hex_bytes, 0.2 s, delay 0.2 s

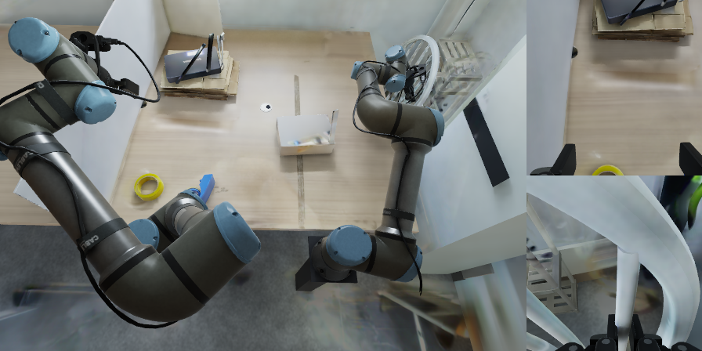R 760 1012 978, 64 76 -10, -22 5 -97, 13. L -406 591 575, 0 89 46, 100 1 -2, 87. Camera 1006, 1 88 47, 100 -1 0

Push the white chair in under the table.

7A08297AD7DE7DB828FFF800800800800800800017
